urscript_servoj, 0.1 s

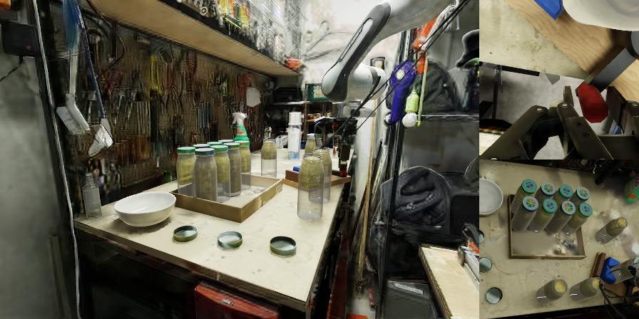R joints -15 10 -32 -126 8 135 116, 376 -399 72, 0 0 -100, 18 -98 0, 40. Camera 311 492 262, 46 -87 -19, -88 -47 -1
servoj([-0.2549, 0.1709, -0.5660, -2.2057, 0.1388, 2.3630, 2.0291])
rq_move(140)

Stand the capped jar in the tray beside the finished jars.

servoj([-0.2591, 0.1449, -0.5739, -2.1948, 0.1170, 2.3317, 1.9421])
rq_move(99)
